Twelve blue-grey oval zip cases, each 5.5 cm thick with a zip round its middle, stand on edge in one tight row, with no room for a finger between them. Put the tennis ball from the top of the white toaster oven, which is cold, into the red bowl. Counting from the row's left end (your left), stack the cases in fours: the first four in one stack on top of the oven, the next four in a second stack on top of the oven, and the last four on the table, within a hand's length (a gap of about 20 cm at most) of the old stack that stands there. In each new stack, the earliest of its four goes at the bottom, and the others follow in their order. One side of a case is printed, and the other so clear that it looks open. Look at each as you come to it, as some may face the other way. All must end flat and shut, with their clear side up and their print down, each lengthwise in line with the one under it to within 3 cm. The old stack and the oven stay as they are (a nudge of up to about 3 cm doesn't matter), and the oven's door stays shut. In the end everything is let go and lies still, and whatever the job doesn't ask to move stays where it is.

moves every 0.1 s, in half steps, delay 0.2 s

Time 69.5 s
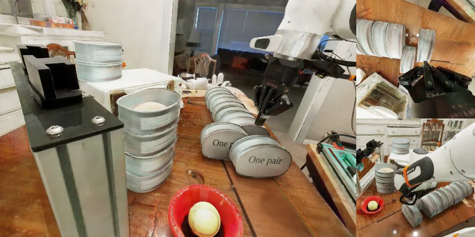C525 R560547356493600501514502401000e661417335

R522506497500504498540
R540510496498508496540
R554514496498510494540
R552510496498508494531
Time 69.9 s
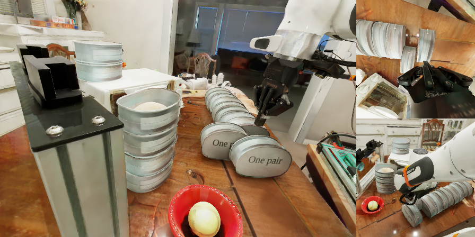C525 R561548356494600501512502401013e662417335

R552506498498506494540
R548500498498506496540
R548500500500506496540
R546498500500506496540
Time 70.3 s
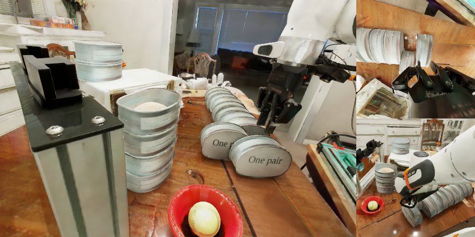C525 R566550356497600500509500400049e663417335

R544498502500506496531
R542498502500506498522
R540500504500504498513
R540500504500504498500
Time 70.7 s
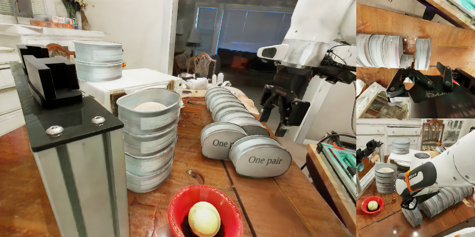C525 R569551355499600500507500400085e665418334

R534498503
R528496503
R524494505
R522494505
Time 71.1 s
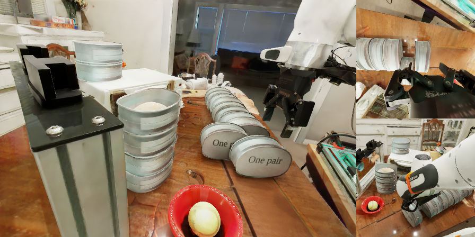C525 R572552355500600500506500400088e667418334

R518496505
R512496502
R506498500
hold
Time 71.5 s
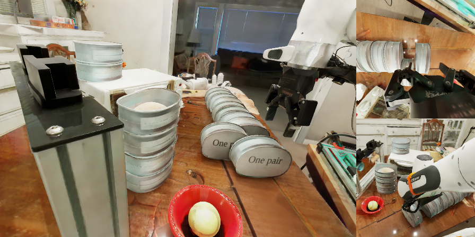C525 R574551356500600500504500400088e669418333

hold
hold
hold
hold
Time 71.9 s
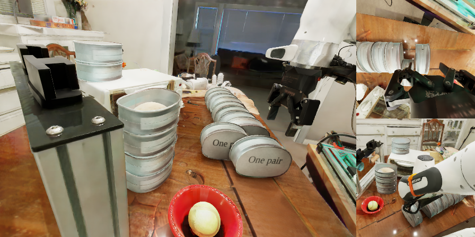C525 R575551355499600500504500400088e671419332

hold
hold
hold
hold
hold
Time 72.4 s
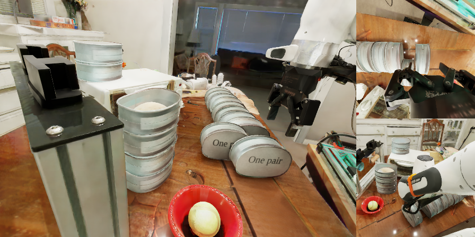C525 R575551355499600500505500400088e671419332

hold
hold
R496500500
R496498500
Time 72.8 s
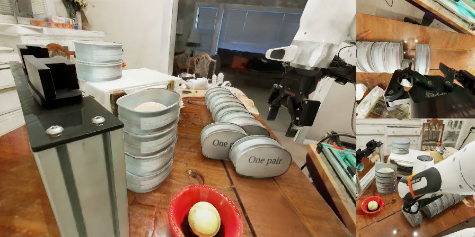C525 R575551355500600500505500400088e670419332

R496498500
hold
hold
hold
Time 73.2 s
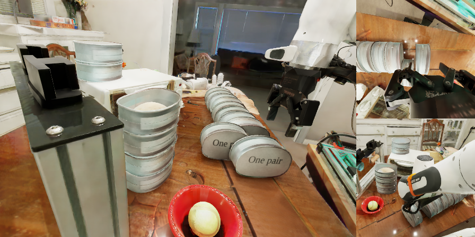C525 R574551356500600500505500400088e669418333

hold
R488528500
R476556499
R476554499
R482560497
R486556497
